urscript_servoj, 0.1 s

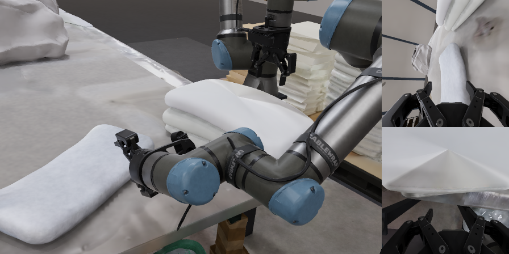R joints -20 -69 -130 -71 91 62, 232 -97 171, 0 0 -100, 12 -99 0, 88. L joints -88 -144 -67 -68 22 176, 771 -8 96, -6 -92 -38, -22 38 -90, 88. Camera 1096 674 563, -53 -72 -45, -82 57 5
servoj([-0.3528, -1.1978, -2.2636, -1.2458, 1.5961, 1.0873]) # right
rq_move(0) # right
servoj([-1.5387, -2.5129, -1.1679, -1.1913, 0.3856, 3.0771]) # left
rq_move(0) # left

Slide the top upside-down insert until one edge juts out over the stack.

servoj([-0.3613, -1.2199, -2.2892, -1.1992, 1.5962, 1.0781]) # right
rq_move(1) # left
